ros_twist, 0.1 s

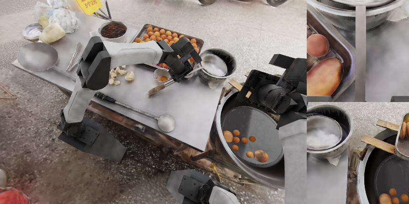R 336 -298 513, 72 1 -69, 1 -100 -1, 73. L 433 -21 346, 40 -38 -83, -68 -73 0, 17. Camera -13 -90 946, 41 19 -89, 42 -91 0

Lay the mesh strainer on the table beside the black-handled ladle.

right_twist: {linear: {x: 0.000, y: 0.000, z: 0.000}, angular: {x: 0.00, y: 0.00, z: 0.00}}
right_gripper: {position: 0.073}
left_twist: {linear: {x: -0.013, y: -0.016, z: 0.204}, angular: {x: -0.12, y: -0.16, z: -0.02}}
left_gripper: {position: 0.003}
